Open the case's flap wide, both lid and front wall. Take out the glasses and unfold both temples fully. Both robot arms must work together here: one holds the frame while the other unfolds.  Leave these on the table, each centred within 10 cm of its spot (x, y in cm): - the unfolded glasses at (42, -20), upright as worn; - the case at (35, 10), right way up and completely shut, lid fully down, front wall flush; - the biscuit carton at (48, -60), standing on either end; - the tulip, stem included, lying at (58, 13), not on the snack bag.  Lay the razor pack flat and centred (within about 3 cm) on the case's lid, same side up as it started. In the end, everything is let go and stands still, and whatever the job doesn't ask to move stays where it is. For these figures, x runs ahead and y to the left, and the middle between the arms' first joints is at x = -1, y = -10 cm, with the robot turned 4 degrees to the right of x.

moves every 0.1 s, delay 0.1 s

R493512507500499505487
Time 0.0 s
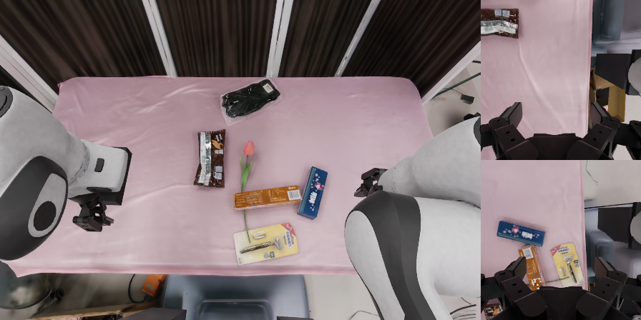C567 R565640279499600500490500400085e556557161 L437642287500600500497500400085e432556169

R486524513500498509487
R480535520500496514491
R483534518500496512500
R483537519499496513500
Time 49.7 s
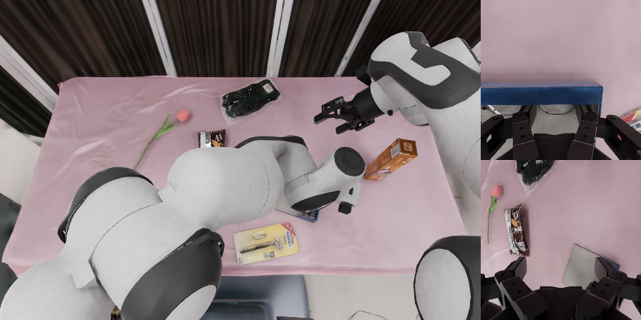C567 R563666348445584501584555498085e569562242 L559713306500600500467500406050e473584260

L473493508
L466489509
L462476507
L463464504
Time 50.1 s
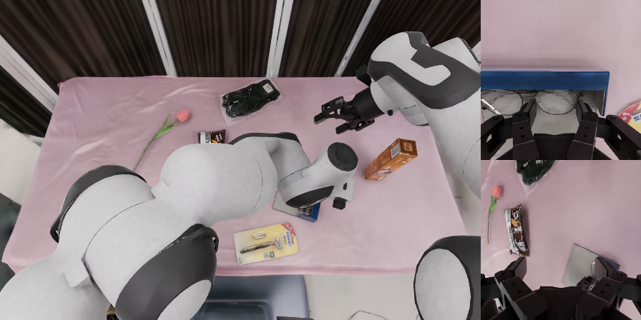C567 R563666348445584501584555498085e569562242 L553713310498600500469499405050e470582260

L466456499499502498490
L462458493498501495490
L455464488496501493490
L447471486495500491490
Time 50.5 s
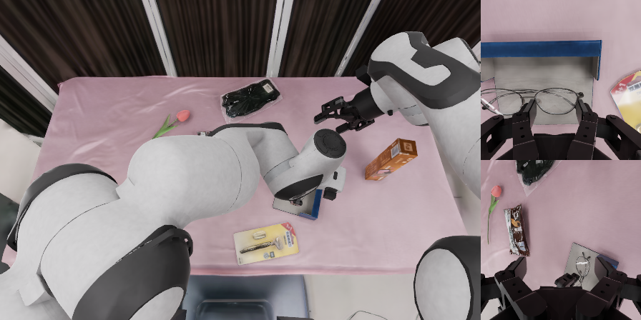C567 R563666348445584501584555498085e569562242 L545702312501600500470500405050e462575257

L457481486496501492490
L456483487497500492490
L456484485497500492490
L454482484497500490490
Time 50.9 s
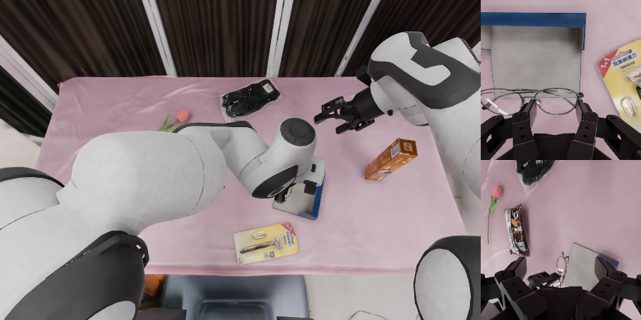C567 R563666348445584501584555498085e569562242 L533698312508600496472498404050e453568253

L460484487498500492490
L457483488499500492490
L455482488499500492490
L452481488498500491490
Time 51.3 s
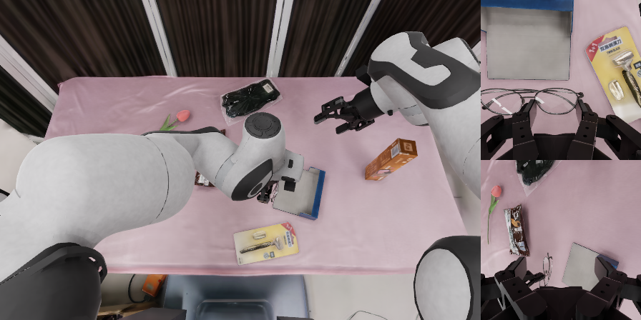C567 R563666348445584501584555498085e569562242 L523694310516598492474496404050e446563248

L459485489499500493490
L456485490500500493490
L455485489500499493490
L451484489499499492490
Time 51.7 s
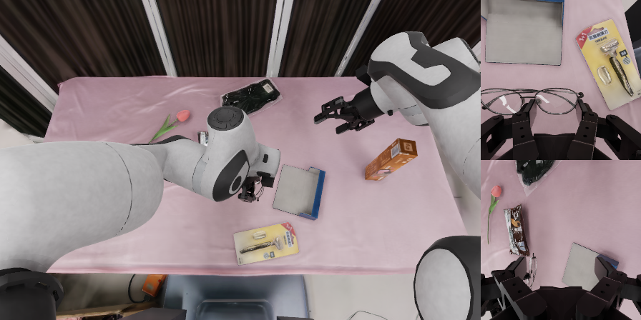C567 R563666348445584501584555498085e569562242 L512689309524596489476495403050e441558242

L458488490500500495490
R487502492 L462490489500500494490
R475504484 L468490488500499492490
R464506477 L470490488499498489490
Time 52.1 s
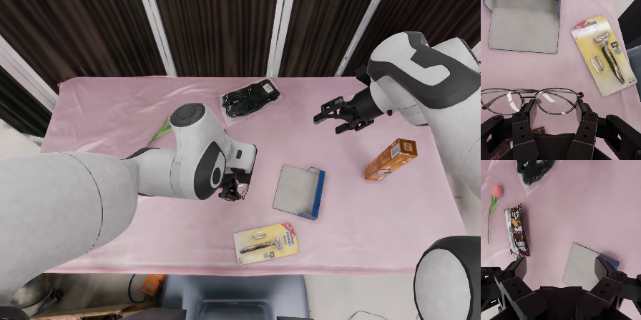C567 R561666348445583500583555499085e568562241 L502686309532594488478496403050e439555236

R457506470 L471492489499498487490
R455503466 L472493490500497486490
R456501464501503499500 L475494490500497485490
R458500463501504499500 L479494490500497484490
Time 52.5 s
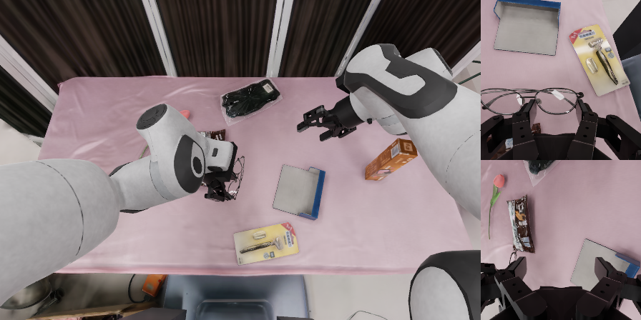C567 R548669342445583499583555500085e565560238 L496684308547588488482496402050e438553231

R459500462501504499500 L481495491501497484490
R460501462500504499500 L481495492501496483490
R460501462500504499500 L482495493501496483490
R460502463500504499500 L482495493501496483490
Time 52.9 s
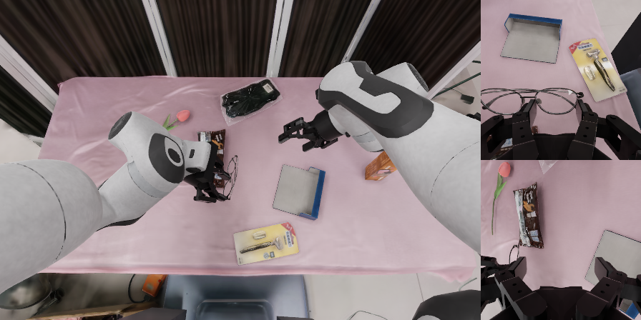C567 R536671334445584499584555500085e561556232 L493682307561578489485497401050e436553230

R461502464501504499500 L483495494501495483490
R461502464501503499500 L484496494501495483490
R461503463501503500500 L485496495501495482490
R462503464500503500500 L486497495501495482490
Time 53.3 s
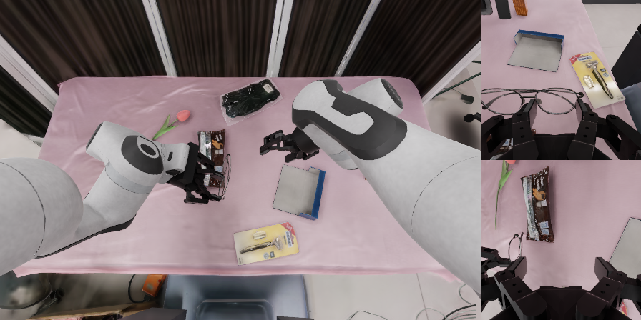C567 R523673326445583499583555500085e558554227 L489680307574567491490498401050e433553231

R462504466500504499500 L487498496501494481490
R462504469500504499500 L487499497501494480490
R464504472501504499500 L488499497501494481490
R475502478501503499500 L491500498501495485490
